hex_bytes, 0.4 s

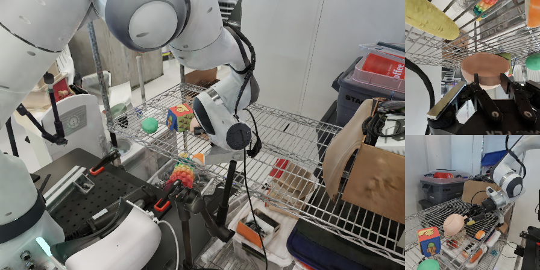R 20 562 890, -20 46 86, -98 -1 -22, 45. Camera 655, 0 56 83, 100 0 0

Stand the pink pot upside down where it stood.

93F80485C80296F7FFEF5
